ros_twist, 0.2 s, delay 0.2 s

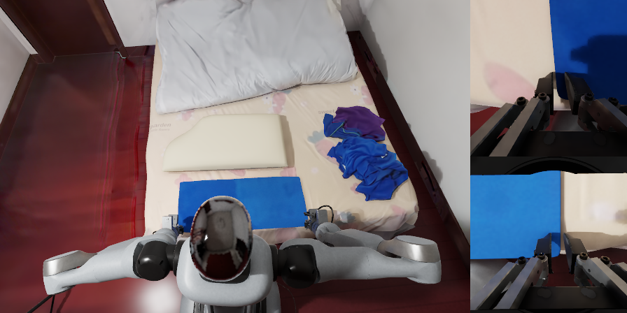R 279 -393 16, 43 4 -90, 9 -100 0, 17. L 218 285 15, 42 4 -90, 9 -100 0, 17. Camera -105 -41 1379, 48 3 -87, 5 -100 -1

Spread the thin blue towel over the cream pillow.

right_twist: {linear: {x: 0.003, y: -0.003, z: 0.004}, angular: {x: -0.02, y: 0.00, z: 0.00}}
right_gripper: {position: 0.035}
left_twist: {linear: {x: 0.004, y: 0.002, z: 0.006}, angular: {x: 0.00, y: 0.00, z: 0.00}}
left_gripper: {position: 0.035}
